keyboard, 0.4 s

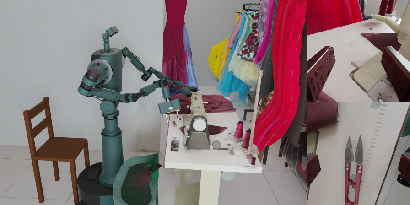R 140 792 1800, 24 94 -24, -96 21 -17, 70. L 359 702 2026, 58 27 -77, -78 -11 -62, 43. Camera 840, 0 34 94, 100 0 0

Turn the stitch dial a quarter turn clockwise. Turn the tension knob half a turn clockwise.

R> a11 r34 s82 k26 q22 l6 L> a68 w7 q13 j3 x7
